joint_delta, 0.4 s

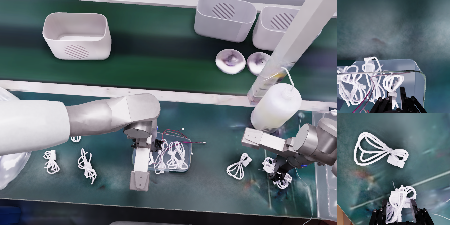R joints 85 65 -113 -101 28 50 46, 368 -324 34, 0 0 -100, 92 -39 0, 43. L joints -92 17 122 -83 10 -25 -55, 404 58 27, 0 0 -100, 3 100 0, 14. Camera 160 10 868, 40 -1 -91, 6 -100 3

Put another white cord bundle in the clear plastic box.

R499500498501499496499489 L508492501509504503504486
